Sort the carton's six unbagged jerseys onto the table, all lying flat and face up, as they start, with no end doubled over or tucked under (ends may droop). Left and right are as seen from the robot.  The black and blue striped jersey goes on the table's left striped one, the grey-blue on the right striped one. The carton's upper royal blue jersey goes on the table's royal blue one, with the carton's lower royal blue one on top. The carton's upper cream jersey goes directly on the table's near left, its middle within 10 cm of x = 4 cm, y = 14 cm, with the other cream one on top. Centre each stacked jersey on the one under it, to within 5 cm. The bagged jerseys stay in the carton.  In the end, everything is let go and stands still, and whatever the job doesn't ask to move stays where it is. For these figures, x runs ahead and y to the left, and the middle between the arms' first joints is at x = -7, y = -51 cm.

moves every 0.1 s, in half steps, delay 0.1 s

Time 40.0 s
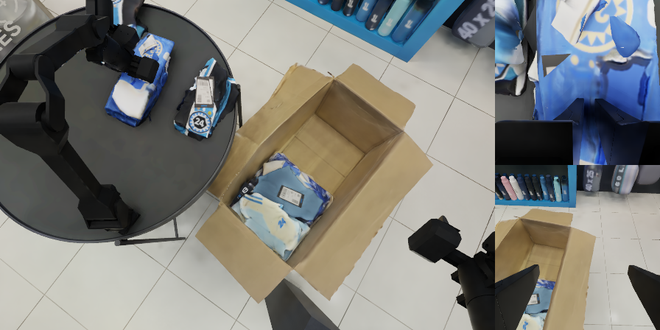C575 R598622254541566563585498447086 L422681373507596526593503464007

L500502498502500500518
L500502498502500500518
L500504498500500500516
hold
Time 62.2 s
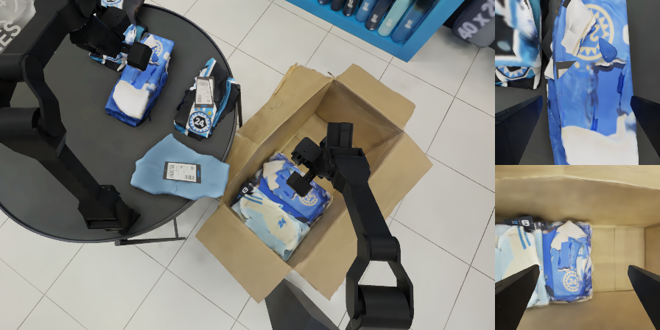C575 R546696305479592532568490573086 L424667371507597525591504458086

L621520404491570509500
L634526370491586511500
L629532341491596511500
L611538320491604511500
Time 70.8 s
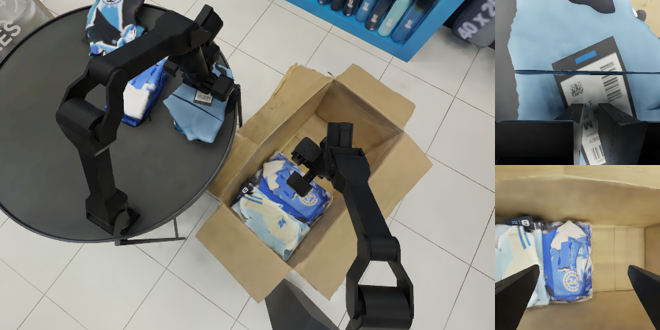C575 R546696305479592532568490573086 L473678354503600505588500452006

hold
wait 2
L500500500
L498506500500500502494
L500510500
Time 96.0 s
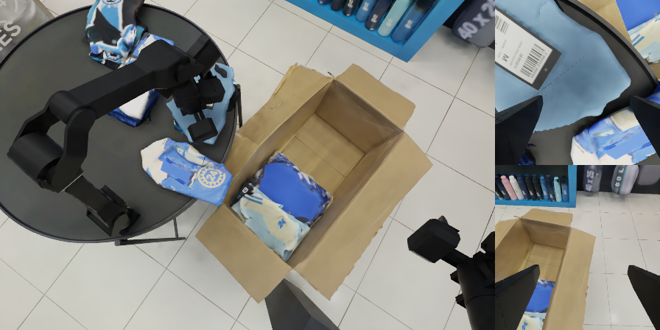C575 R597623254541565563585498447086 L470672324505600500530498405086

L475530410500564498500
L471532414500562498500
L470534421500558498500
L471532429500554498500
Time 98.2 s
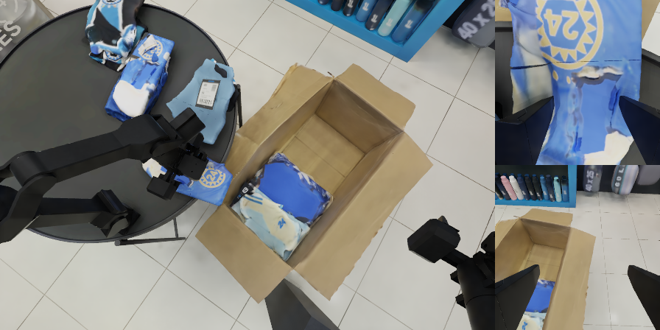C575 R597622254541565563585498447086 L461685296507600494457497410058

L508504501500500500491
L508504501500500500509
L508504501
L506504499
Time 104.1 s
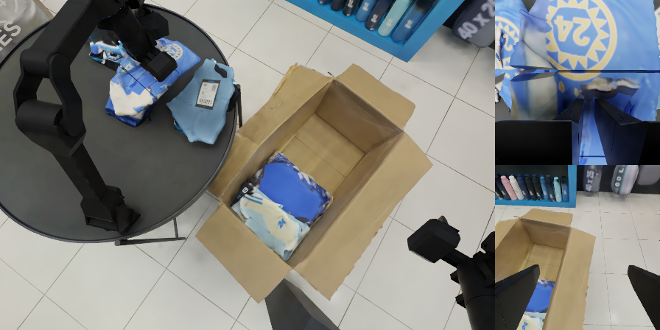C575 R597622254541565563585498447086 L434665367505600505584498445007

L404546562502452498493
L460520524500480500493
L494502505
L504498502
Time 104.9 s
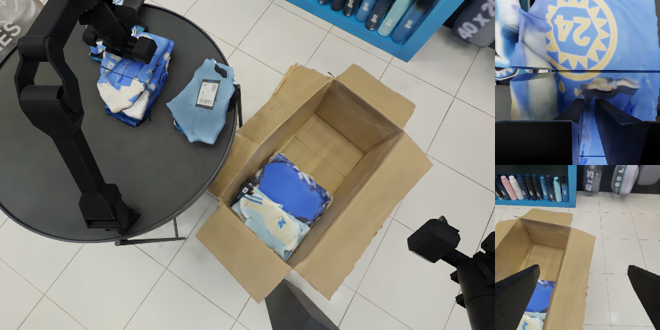C575 R597622254541565563585498447086 L422671375504600506593499464007

L500506500
L500508500502502500493
L500508500
L500508500
L498510500
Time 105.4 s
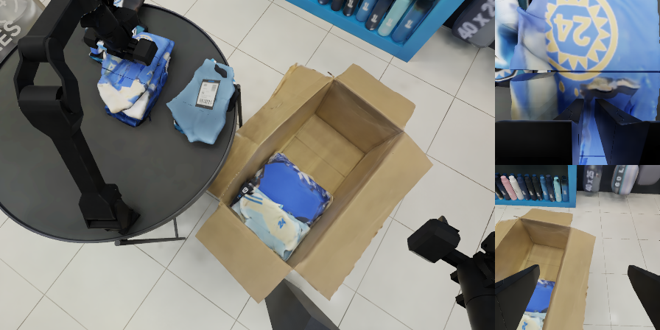C575 R597622254541565563585498447086 L422673375504600507593499464007

L498508500
L500510498
L500510500
L500510500
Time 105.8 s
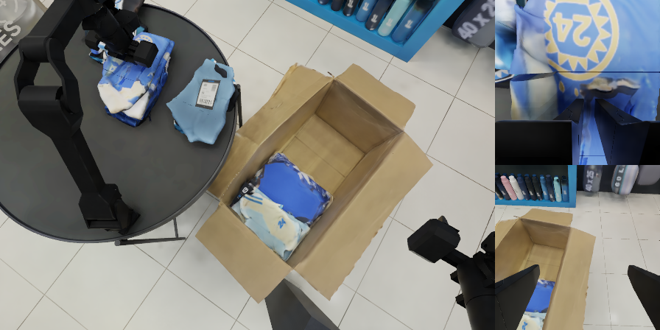C575 R597622254541565563585498447086 L422675375504600507593499464007

L500510500
L500510498
L500510498
L500510498
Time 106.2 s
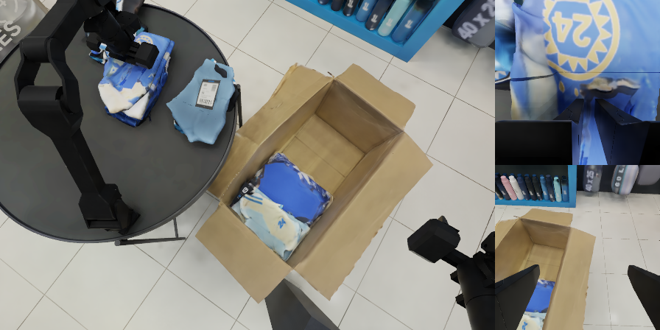C575 R597622254541565563585498447086 L422676375504600507593499464007

L500500500
L500500500
hold
hold
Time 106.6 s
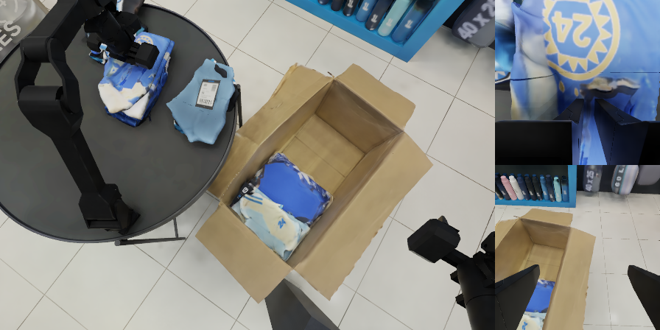C575 R597622254541565563585498447086 L422676375504600507593499464007

hold
L500502500502500500518
L500502500502500500518
L500502500500500500516
hold
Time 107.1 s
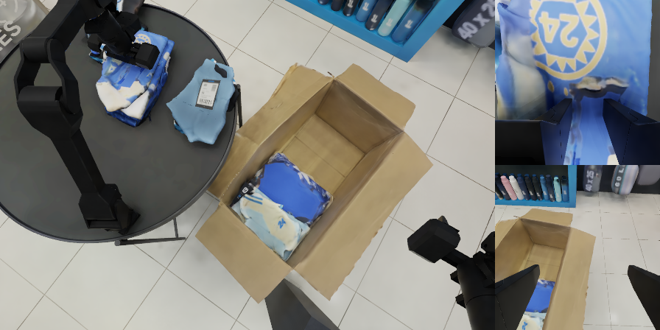C575 R597622254541565563585498447086 L422676375504600508593499464025

hold
hold
hold
L500482500
L500466498
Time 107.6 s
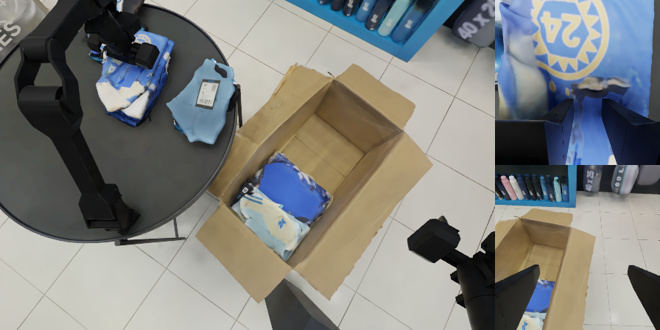C575 R597622254541565563585498447086 L422676375504600508593499464024

L500444502500500500529
L500432502502500500529
L500440502502500500540
L500456502500500500529
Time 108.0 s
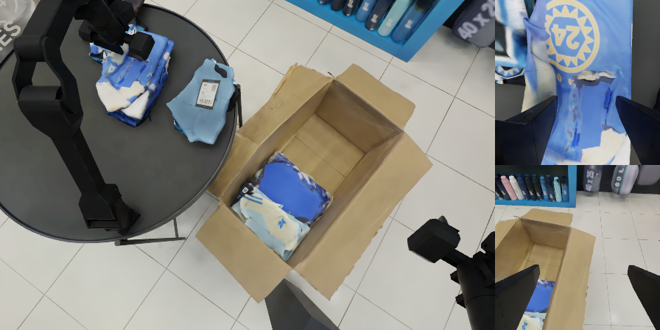C575 R597622254541565563585498447086 L422664375504600508593499464066

L500476500500500500520
L500492500
hold
hold
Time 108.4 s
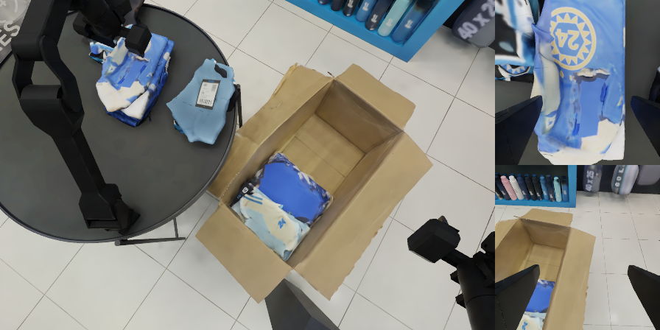C575 R597622254541565563585498447086 L422662375504600507593499464086

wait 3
L508502499500502500500
L532506501500510500500
L564514500500522500500
L596522497500534500500
L623528488500544500500
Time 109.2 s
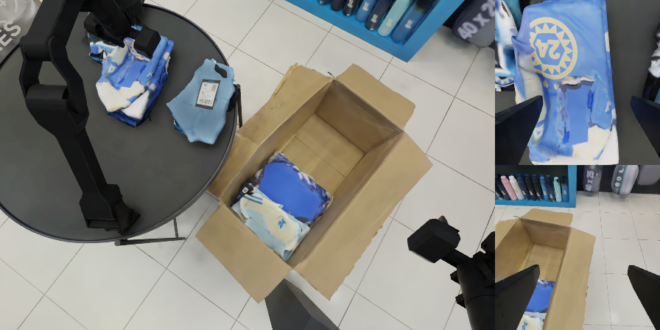C575 R597622254541565563585498447086 L433664375505600507588499452086

L646532476500554500500
L667536460500560500500
L681540440500566500500
L687544419500570500500
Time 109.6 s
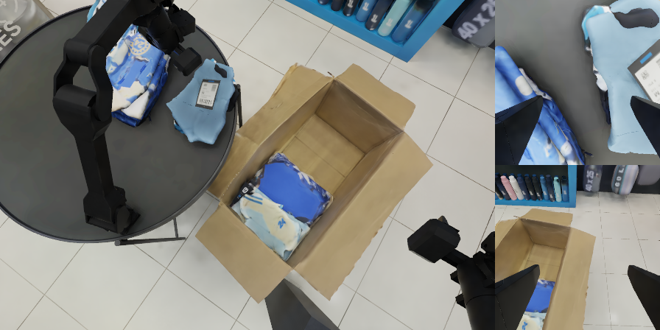C575 R597622254541565563585498447086 L465671367508600504561499421086

L687546395500574498500
L681548374500576498500
L668550353502578498500
L653550336502578498500
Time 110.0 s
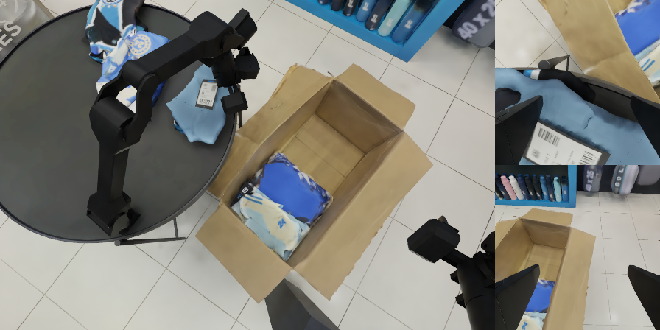C575 R597622254541565563585498447086 L501680344511599501513499401086

L631550322500576500500
L611544318500574500500
L587540323500568498500
L564538331500564498500
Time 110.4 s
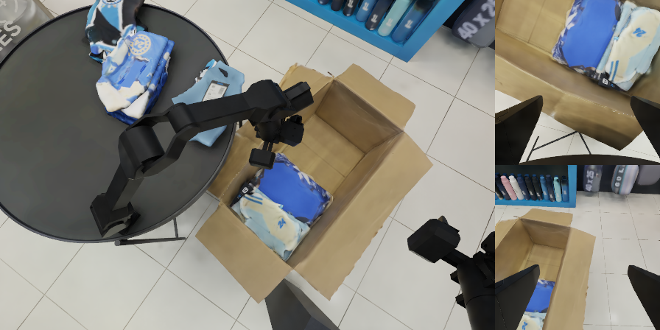C575 R597622254541565563585498447086 L524689307510599494462498408086

L543534345500556498500
L529530363500548500500
L517524390500538500500
L508516419500530500500
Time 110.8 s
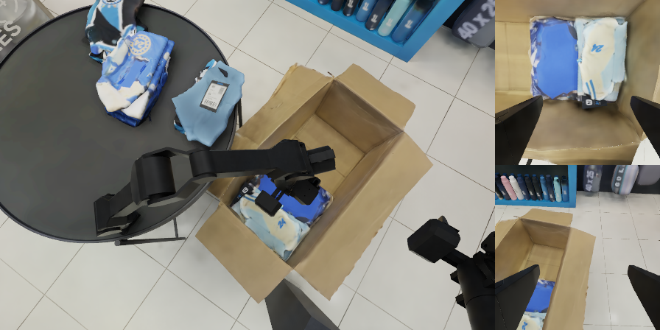C575 R597622254541565563585498447086 L530695280508599490433498426086

L503510453500518498500
L500506482500506500500
L500502496
hold
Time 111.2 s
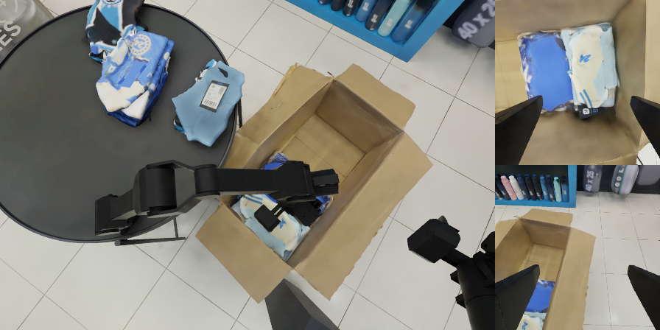C575 R597622254541565563585498447086 L530697274508599490427498432086

hold
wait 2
L504516500
L514556501498498500500
L520610502
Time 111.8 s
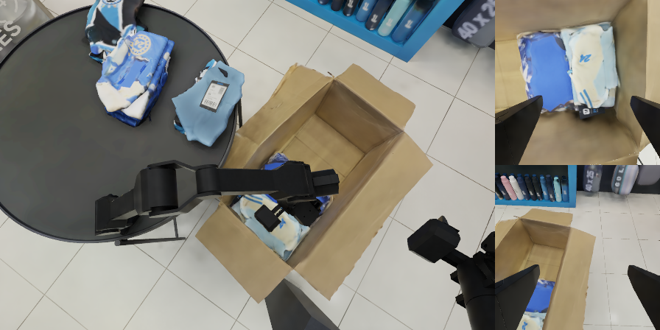C575 R597622254541565563585498447086 L531699274508599490427498432086

L518654500498494500500
L508680497498492500500
L493684495496492502500
L483668494496494502500
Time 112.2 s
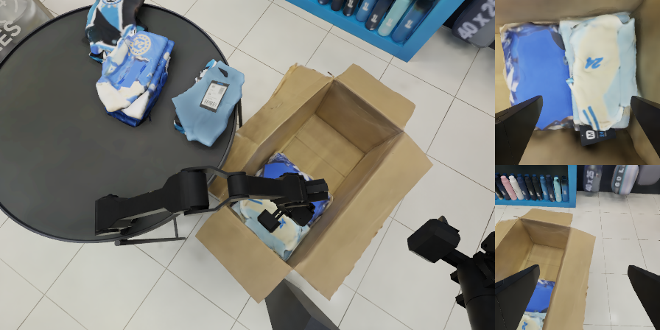C575 R597622254541565563585498447086 L532735273507599489430497428086

L477634494
L483584496500496500500
L492534499
L498506498
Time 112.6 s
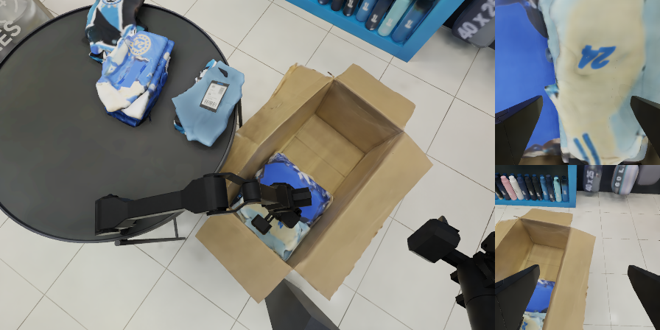C575 R597622254541565563585498447086 L528753273507599488432496427086

hold
hold
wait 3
L498502498498502500478
L496508500498502500478
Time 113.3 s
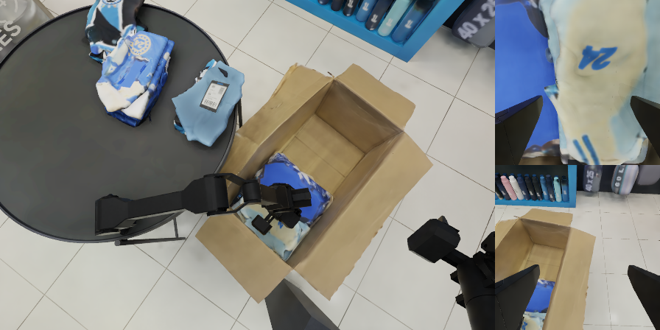C575 R597622254541565563585498447086 L528753272507599488432496426072

L496510500500500500491
L498508498500500500509
L496510500500500500475
L498508498500500500479
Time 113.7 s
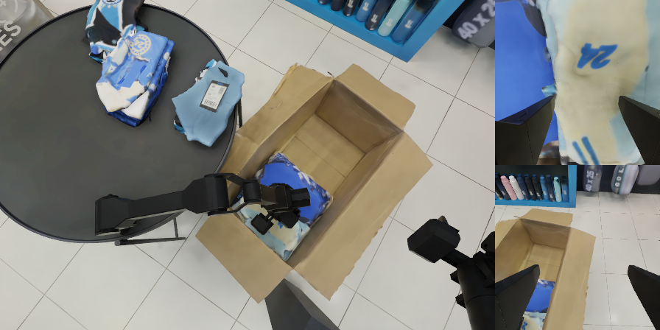C575 R597622254541565563585498447086 L528755272507599488432496427051

L498510498498500500491
L498508500498500500509
L500508500
L500510500
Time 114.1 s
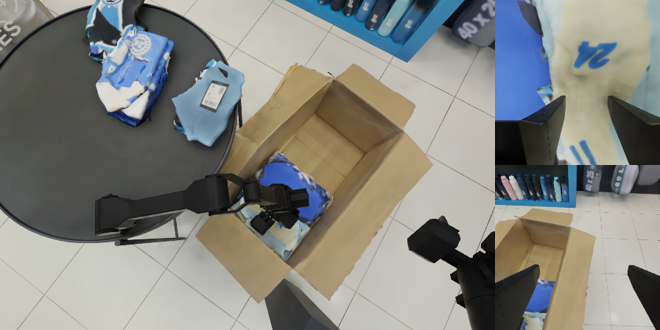C575 R597622254541565563585498447086 L527756272507599487432495427041

L500510498
L500508500
L500508500
L500508500
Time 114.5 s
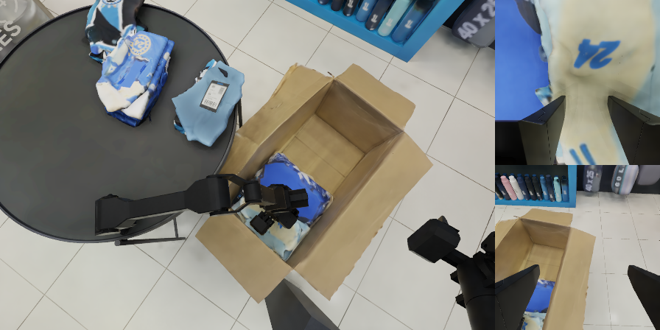C575 R597622254541565563585498447086 L527758272507599487432495427041

L500510500
L502508500
L500508500
L500500500
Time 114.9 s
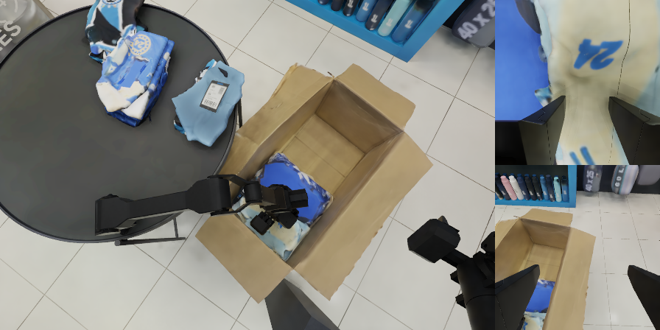C575 R597622254541565563585498447086 L527759272507599487432495427041

L500500500
hold
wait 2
L500502500500500500460
L498502500500500500460
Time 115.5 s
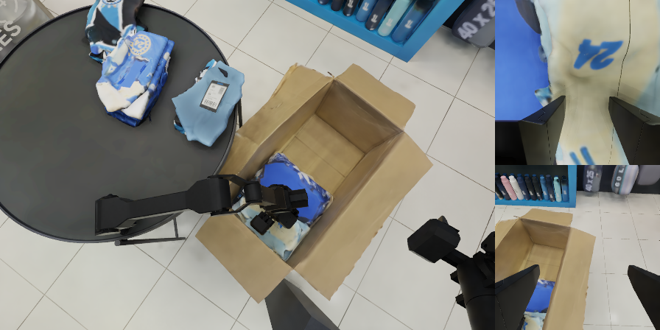C575 R597622254541565563585498447086 L528759272508599487432495427026

L498502500500500500473
L496504498500500502487
L498502498500500502488
L502498500500500500488
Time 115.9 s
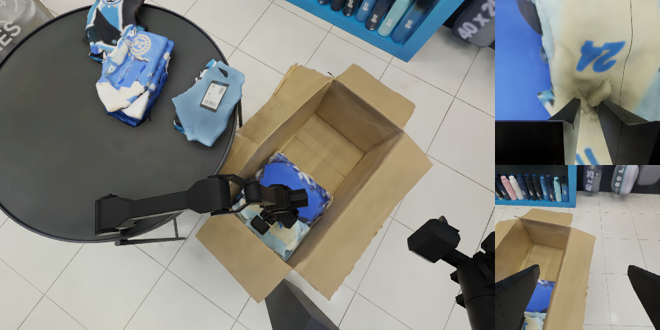C575 R597622254541565563585498447086 L527759272507599487432495427013

hold
L498502500
hold
hold
hold
hold
hold
L500500500
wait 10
L500494504487500509490
L503490508476500520490
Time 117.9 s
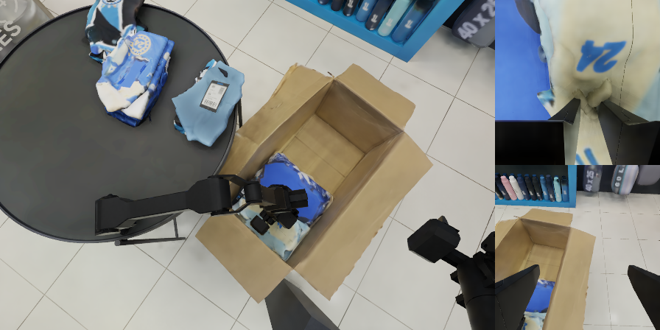C575 R597622254541565563585498447086 L528759272506599485432493427012

L507486511470500523490
L507486509470500523490
L503476508481500514490
L497464508494500503490
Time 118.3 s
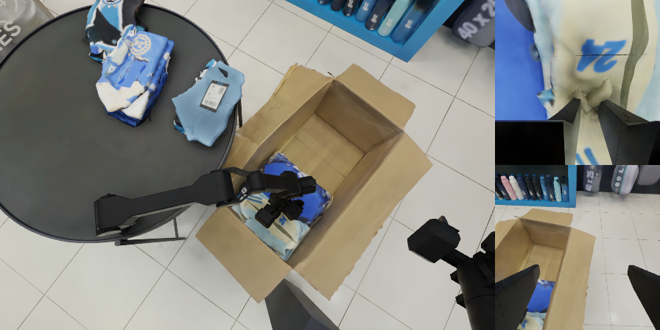C575 R597622254541565563585498447086 L527756274490593466436467430012

L493452509
L493440511
L499460510
L500486504
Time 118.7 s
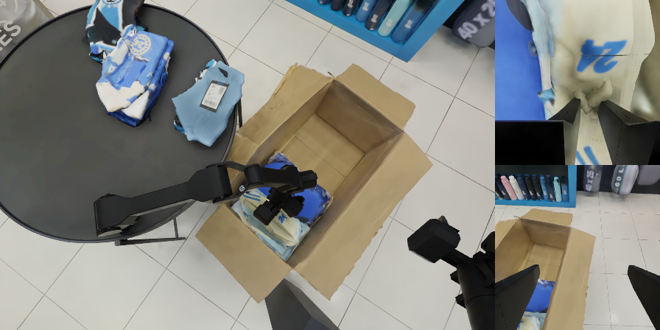C575 R597622254541565563585498447086 L526747276491594466436469430012

hold
hold
L502496500
L502498502
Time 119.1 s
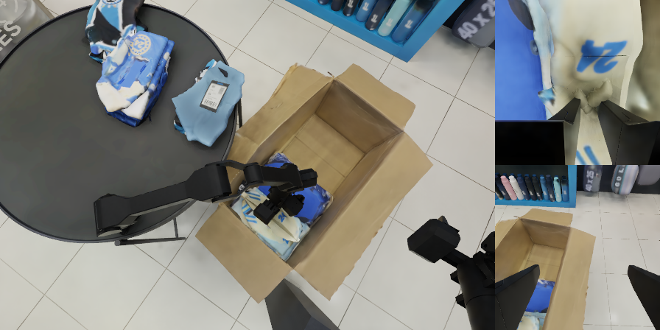C575 R597622254541565563585498447086 L526747276491594466436469430012

hold
L502498502
hold
hold
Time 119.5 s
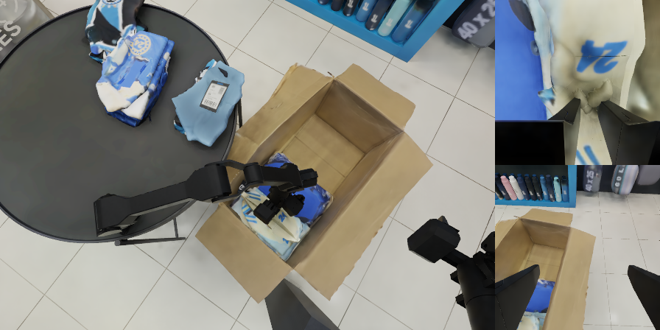C575 R597622254541565563585498447086 L526747276491594466436469430012

hold
hold
L502476500
L502452500
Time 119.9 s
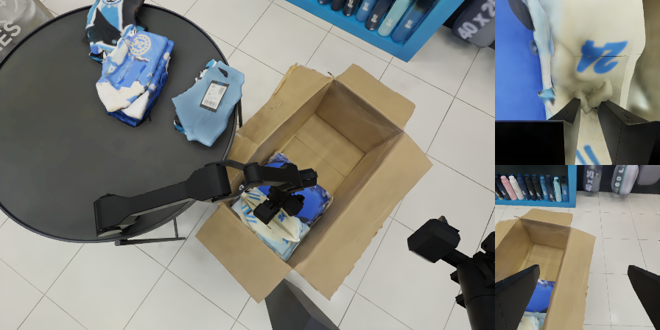C575 R597622254541565563585498447086 L526746276491594466436469430012

L500420502504500496490
L500400500509500493490
L498390500511500491490
L500386500511500491490
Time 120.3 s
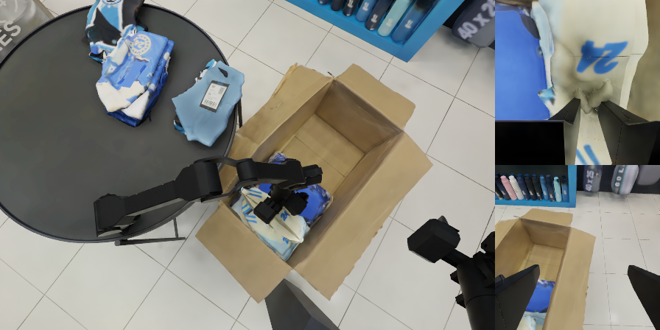C575 R597623254541565563585498447086 L527727276496596471434476429012

L498384500513500491490
L498384502513500491490
L498384502513500491490
L498386502511498491490
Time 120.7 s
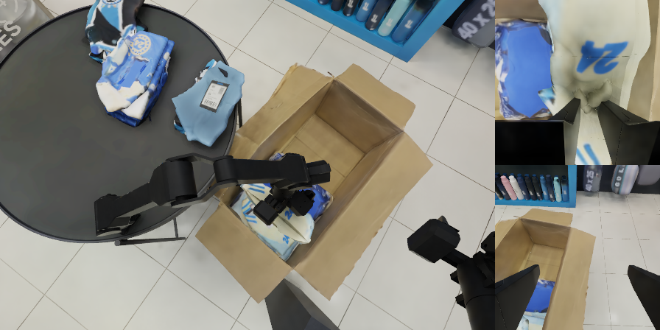C575 R597623254541565563585498447086 L528704276502598479432486428012

L493386515511494491490
L490388525509490491490
L484394542507482491490
L479400556507476491490
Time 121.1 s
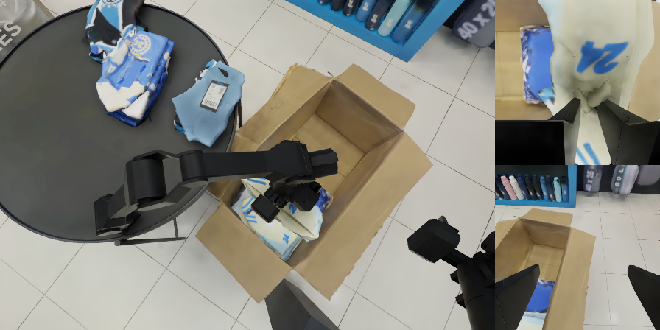C575 R597622254541565563585498447086 L527682281509599486436495423012

L475408569505472493490
L473414575503470494490
L470420579501468494490
L470420581501466494490
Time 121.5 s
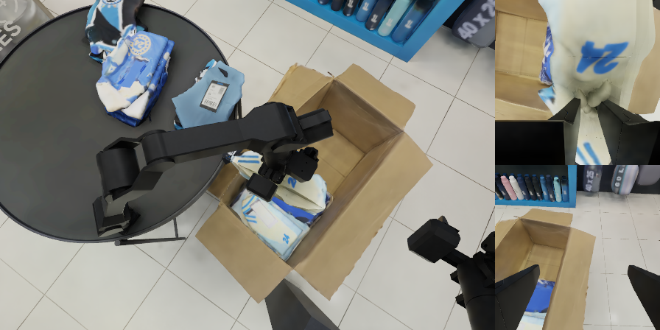C575 R597622254541565563585498447086 L522664296516598492453500412012

L470418579501466492490
L470418579503468492490
L473428571503472494490
L476436563502474496490
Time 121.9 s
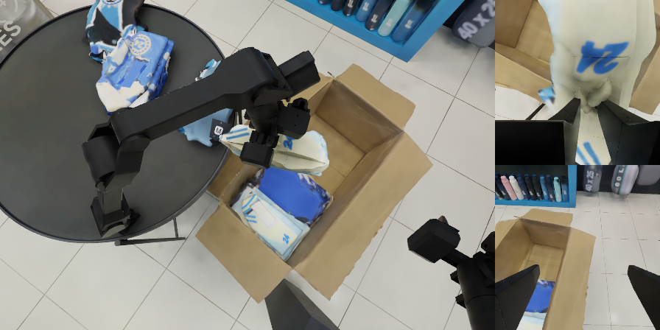C575 R597622254541565563585498447086 L517648312522597499474504403012

L482458546500482498490
L489470531500488498490
L495488513
L498496504
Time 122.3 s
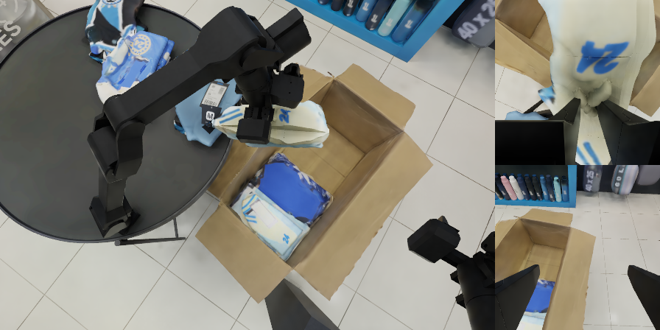C575 R597622254541565563585498447086 L514641319523597501484505401012

hold
hold
hold
hold
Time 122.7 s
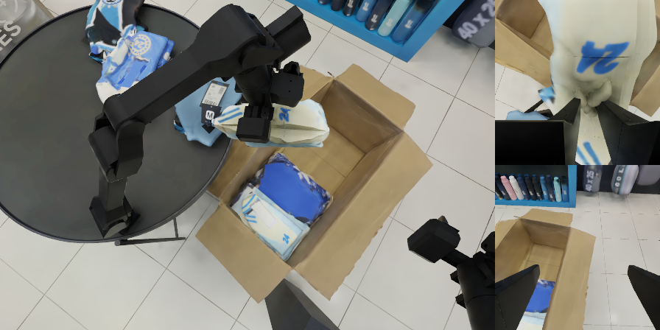C575 R597622254541565563585498447086 L515641319523597501484505401012

L496500504500496500490
L484502522500488500490
L464502546498478500490
L444500568498466502490
L424498586498456502490
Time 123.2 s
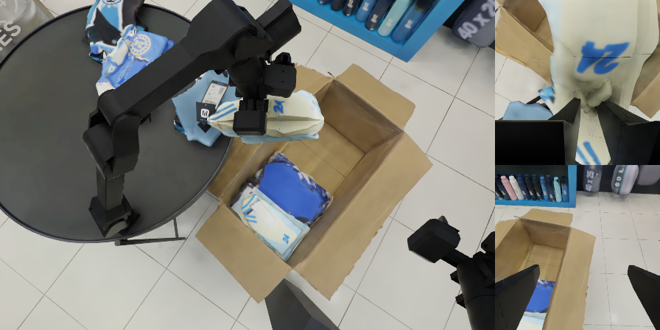C575 R597622254541565563585498447086 L508641327523597503497504400012

L403498594496448502490
L379498600496440502490
L359500602496432502490
L340500594496426500490
